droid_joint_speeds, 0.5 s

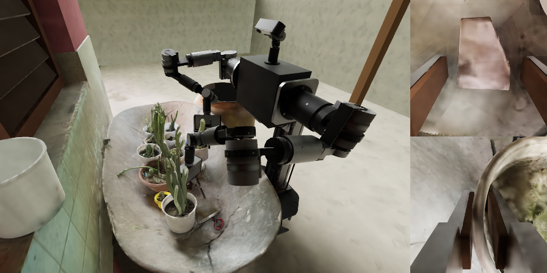R joints -5 88 -16 -118 -143 -52 -123, 332 33 156, 22 67 -71, 97 -21 10, 9. L joints -14 87 36 -97 -95 54 -34, 487 165 24, 11 1 -99, -82 -57 -9, 48. Camera 630 815 791, -28 -78 -56, -94 34 0

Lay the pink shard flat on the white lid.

[0.00, 0.00, 0.00, 0.00, 0.00, 0.00, 0.00, 1.00, 0.00, 0.00, 0.00, 0.00, 0.00, 0.00, -0.02, 0.59]
